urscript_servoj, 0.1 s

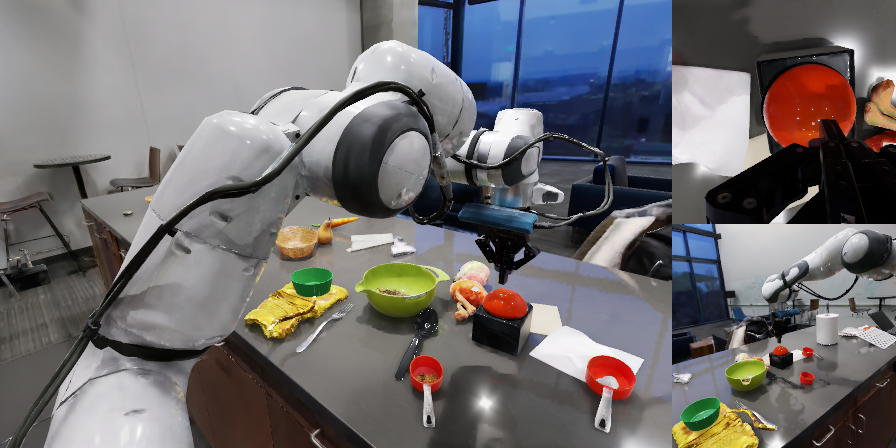R joints -18 33 17 -80 -9 113 1, 710 -68 150, 0 0 -100, 4 100 0, 1. Camera -34 -334 537, 66 68 -32, 71 -71 -6
servoj([-0.3187, 0.5692, 0.2949, -1.4014, -0.1594, 1.9655, 0.0242])
rq_move(252)

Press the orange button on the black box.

servoj([-0.3189, 0.5799, 0.2926, -1.3987, -0.1608, 1.9775, 0.0260])
rq_move(251)
